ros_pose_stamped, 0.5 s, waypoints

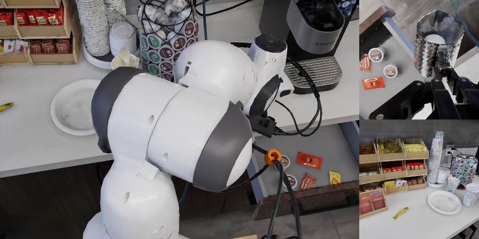R 364 -299 133, -2 2 -100, 57 82 1, 15. Camera -212 -27 1107, 55 -8 -83, -14 -99 0
pose: {position: {x: 0.3635, y: -0.2993, z: 0.1334}, orientation: {x: -0.300, y: -0.954, z: -0.008, w: 0.015}}
gripper: {position: 0.0151}

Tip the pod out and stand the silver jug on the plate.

pose: {position: {x: 0.3622, y: -0.3889, z: 0.1143}, orientation: {x: -0.220, y: -0.973, z: 0.009, w: -0.067}}
gripper: {position: 0.0000}
